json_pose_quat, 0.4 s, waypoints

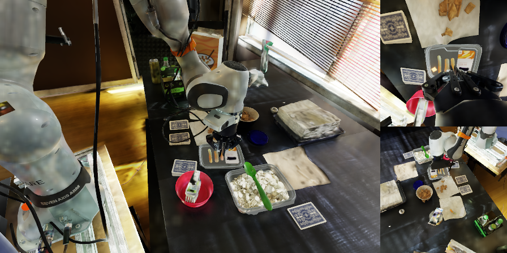R 491 -67 28, -4 0 -100, 85 -53 -3, 9. Camera 143 -413 572, 40 65 -65, 84 -54 -2
{"arm": {"position": [0.491, -0.067, 0.028], "rotation": [0.009, -0.873, -0.486, 0.018], "gripper": 0.009}}

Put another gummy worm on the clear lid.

{"arm": {"position": [0.503, -0.071, 0.022], "rotation": [0.001, -0.871, -0.491, 0.001]}}
